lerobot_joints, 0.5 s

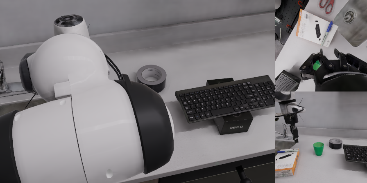R joints -14 -13 13 -142 3 132 48, 462 -6 121, 3 -2 -100, 78 63 1, 50. Camera -194 11 874, 66 -19 -72, -27 -96 1
{"j1.pos": -13.8, "j2.pos": -12.5, "j3.pos": 13.2, "j4.pos": -141.7, "j5.pos": 2.8, "j6.pos": 132.0, "j7.pos": 48.0, "grip.pos": 61}

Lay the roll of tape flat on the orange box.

{"j1.pos": -16.3, "j2.pos": -1.2, "j3.pos": 7.6, "j4.pos": -129.6, "j5.pos": 0.6, "j6.pos": 129.2, "j7.pos": 21.4, "grip.pos": 61}
